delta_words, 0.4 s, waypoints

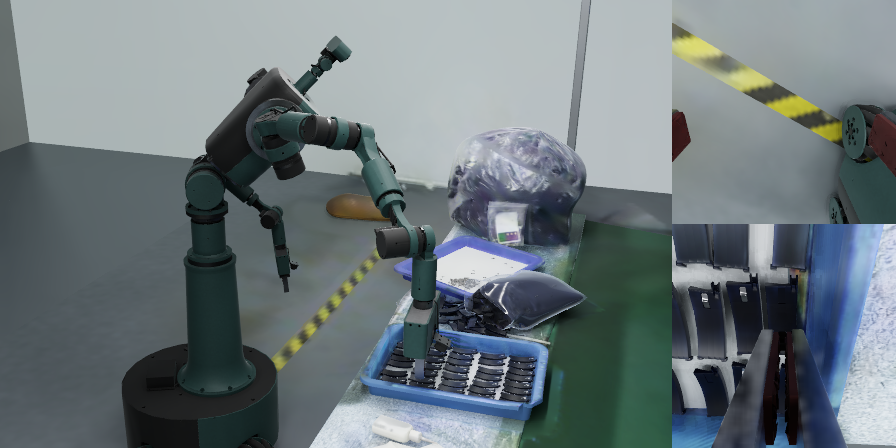R 165 803 1357, 0 100 0, -28 0 -96, 2. L -187 1198 2646, 10 99 2, 14 1 -99, 86. Base. Camera 864, 0 34 94, 100 0 0

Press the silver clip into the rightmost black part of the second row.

R right 3 down 2 near 2 tipaway 0 close 2 L tipaway 0
